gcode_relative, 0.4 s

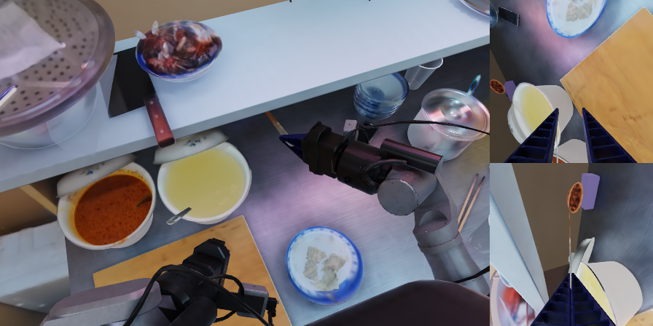R 523 -203 197, 85 39 -34, -34 -8 -94, 3. L 310 14 187, 34 -47 -81, -67 48 -57, 34. Camera 147 35 817, 48 -18 -86, -35 -94 0

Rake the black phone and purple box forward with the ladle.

T1 G91 G1 X37.2 Y11.5 Z-21.5 A1.8 B-4.1 C-0.6 S0.0
T2 G91 G1 X0.0 Y0.0 Z0.0 A0.0 B0.0 C0.0 S35.3
